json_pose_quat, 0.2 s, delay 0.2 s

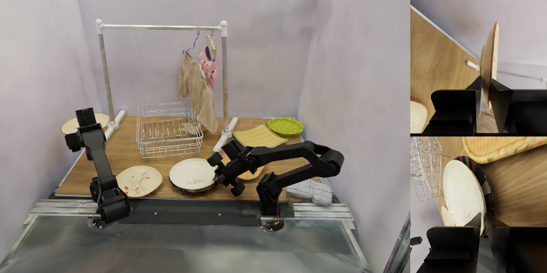R 122 -103 45, 35 59 -73, -38 -62 -69, 5. L 188 401 221, 82 41 -40, 35 18 92, 6. Camera -813 -78 822, 85 2 -52, 2 -100 0
{"right": {"position": [0.122, -0.103, 0.045], "rotation": [0.356, -0.895, 0.251, -0.097], "gripper": 0.005}, "left": {"position": [0.188, 0.401, 0.221], "rotation": [0.288, 0.437, 0.713, 0.466], "gripper": 0.006}}

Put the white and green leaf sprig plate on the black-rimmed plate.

{"right": {"position": [0.124, -0.098, 0.049], "rotation": [0.158, -0.950, 0.265, -0.041], "gripper": 0.019}, "left": {"position": [0.188, 0.401, 0.222], "gripper": 0.000}}
